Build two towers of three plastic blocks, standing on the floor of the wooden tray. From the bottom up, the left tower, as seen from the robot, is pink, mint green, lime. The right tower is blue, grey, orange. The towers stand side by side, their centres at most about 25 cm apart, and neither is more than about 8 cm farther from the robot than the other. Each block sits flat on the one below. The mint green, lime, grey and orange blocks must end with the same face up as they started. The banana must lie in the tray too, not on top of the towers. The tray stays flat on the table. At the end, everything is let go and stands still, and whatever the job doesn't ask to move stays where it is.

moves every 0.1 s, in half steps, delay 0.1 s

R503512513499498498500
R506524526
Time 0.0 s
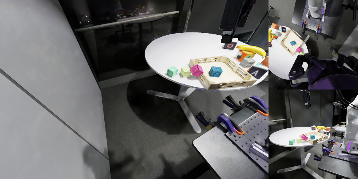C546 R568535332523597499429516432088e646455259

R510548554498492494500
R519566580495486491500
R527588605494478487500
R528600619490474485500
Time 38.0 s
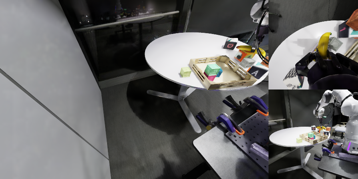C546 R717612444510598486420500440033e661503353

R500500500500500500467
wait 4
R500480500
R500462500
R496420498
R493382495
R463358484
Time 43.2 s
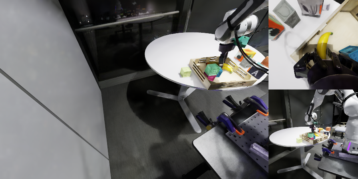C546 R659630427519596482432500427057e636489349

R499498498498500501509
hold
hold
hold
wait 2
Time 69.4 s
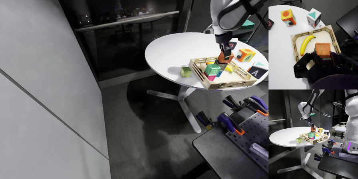C546 R639599408546588490477501403048e631465324

R495508504
hold
hold
R503496497
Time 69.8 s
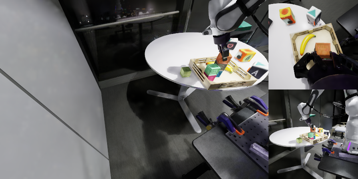C546 R638600408546588489476501403048e630466325

R502496496
R500496497
R500496497
R500496497
R500496497
R500496497
R500496497
R500496497
R500496497
R500496497
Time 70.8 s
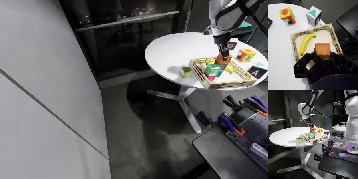C546 R638600409546588489476500403048e630466325

R502498496
R501500494
R501500494
R501500494
hold
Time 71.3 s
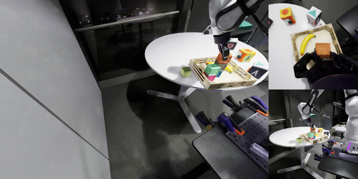C546 R638600408545588489476500403048e630465325

hold
hold
hold
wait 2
R500502500500500500540
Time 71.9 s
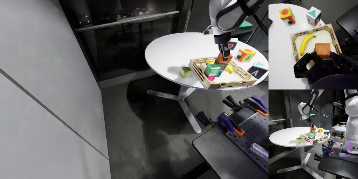C546 R638600408545588489476500403048e630465325

R500502500500500500540
R500502500500500500540
R500500500500500500533
R500500500500500500525
